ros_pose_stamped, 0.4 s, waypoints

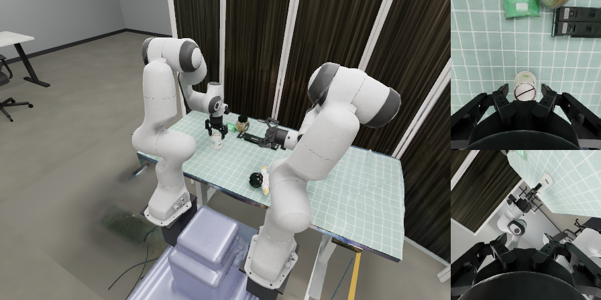R 390 25 254, -2 100 0, -71 -1 -70, 85. L 461 297 74, -1 -1 -100, 3 -100 1, 75. Camera -523 -323 910, 67 38 -63, 50 -87 0
right_pose: {position: {x: 0.3897, y: 0.0251, z: 0.2540}, orientation: {x: -0.656, y: 0.267, z: 0.277, w: 0.650}}
right_gripper: {position: 0.0849}
left_pose: {position: {x: 0.4607, y: 0.2967, z: 0.0741}, orientation: {x: 1.000, y: 0.015, z: -0.004, w: 0.005}}
left_gripper: {position: 0.0752}

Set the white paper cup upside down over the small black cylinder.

right_pose: {position: {x: 0.3897, y: 0.0251, z: 0.2540}, orientation: {x: -0.655, y: 0.267, z: 0.277, w: 0.650}}
right_gripper: {position: 0.0850}
left_pose: {position: {x: 0.4581, y: 0.2955, z: 0.1643}, orientation: {x: 1.000, y: 0.016, z: -0.007, w: 0.007}}
left_gripper: {position: 0.0753}
